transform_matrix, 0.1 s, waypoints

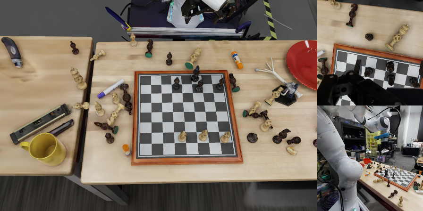R 365 -17 266, -22 -20 -95, -15 97 -17, 84. Camera 947 -159 844, -45 1 -89, 2 100 1
matrix: -0.964 -0.147 -0.223 0.365 -0.103 0.975 -0.198 -0.017 0.247 -0.168 -0.954 0.266; gripper: 0.084

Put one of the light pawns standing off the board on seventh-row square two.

matrix: -0.964 -0.147 -0.223 0.363 -0.103 0.975 -0.198 -0.021 0.247 -0.168 -0.954 0.263; gripper: 0.047
